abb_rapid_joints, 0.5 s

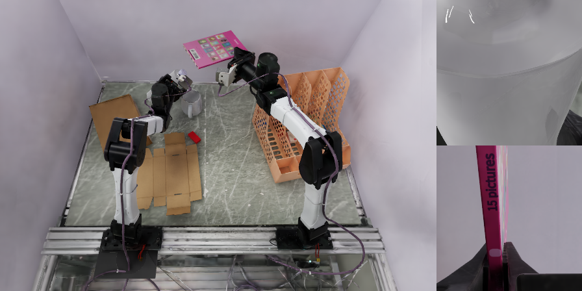R joints 23 116 102 12 -16 -90, 576 -45 355, 78 63 -2, 2 1 100, 6. L joints -11 125 78 44 -3 45, 617 222 151, 99 -14 -7, -15 -71 -69, 58. Camera -168 49 949, 51 -4 -86, -1 -100 4
T_ROB_R: MoveAbsJ [23.0,115.8,102.3,12.1,-15.8,-90.1], vmax, fine, tool0;
T_ROB_R: g_MoveTo 6.3;
T_ROB_L: MoveAbsJ [-10.5,125.2,77.6,43.6,-2.7,44.7], vmax, fine, tool0;
T_ROB_L: g_MoveTo 57.6;

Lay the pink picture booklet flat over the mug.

T_ROB_R: MoveAbsJ [23.2,115.6,102.6,11.6,-15.5,-90.0], vmax, fine, tool0;
T_ROB_R: g_MoveTo 0.0;
T_ROB_L: MoveAbsJ [-11.5,127.6,76.7,49.4,-5.1,103.9], vmax, fine, tool0;
T_ROB_L: g_MoveTo 17.2;
